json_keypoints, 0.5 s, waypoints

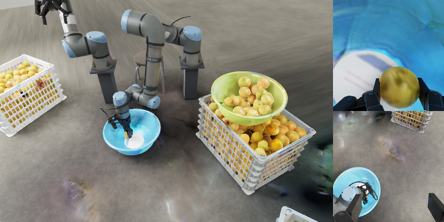R 371 -363 740, 51 2 -86, 0 -100 -2, 88. L 401 -140 34, -1 0 -100, -86 -52 0, 50. Camera 1393 104 1114, -74 1 -67, 4 100 -3
{"right": {"points": [309.4, -364.8, 842.8, 370.8, -308.8, 740.9, 370.4, -416.4, 738.3]}, "left": {"points": [402.0, -140.6, 153.6, 371.4, -158.2, 33.8, 431.1, -122.1, 33.5]}}

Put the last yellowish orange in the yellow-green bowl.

{"left": {"points": [402.6, -140.5, 244.8, 389.4, -147.5, 124.8, 414.3, -132.5, 124.7]}}
